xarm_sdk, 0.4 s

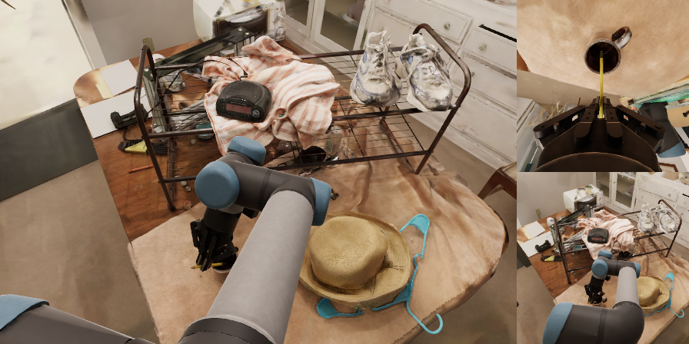R 362 284 157, -58 6 -81, -11 -99 0, 7. Camera 150 8 872, 54 33 -77, 52 -85 0
arm.set_servo_cartesian([362.5, 284.1, 157.4, 179.9, 35.9, -6.2])
arm.set_gripper_position(70)

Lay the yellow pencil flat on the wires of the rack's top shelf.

arm.set_servo_cartesian([345.4, 292.1, 231.9, 183.5, 31.0, 3.8])
arm.set_gripper_position(0)
